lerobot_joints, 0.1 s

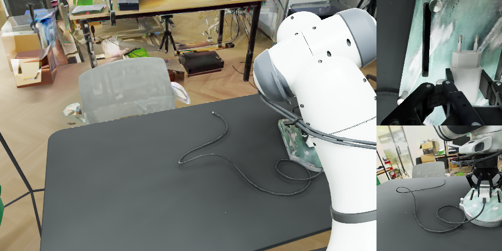R joints 20 48 -46 -110 50 136 122, 551 -254 49, -1 0 -100, 4 -100 0, 38. Camera -161 362 822, 74 -15 -66, -20 -98 0
{"j1.pos": 19.6, "j2.pos": 48.3, "j3.pos": -45.7, "j4.pos": -110.5, "j5.pos": 49.7, "j6.pos": 135.9, "j7.pos": 122.3, "grip.pos": 43}

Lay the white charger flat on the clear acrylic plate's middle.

{"j1.pos": 18.1, "j2.pos": 50.0, "j3.pos": -44.6, "j4.pos": -108.2, "j5.pos": 50.4, "j6.pos": 135.9, "j7.pos": 121.3, "grip.pos": 0}
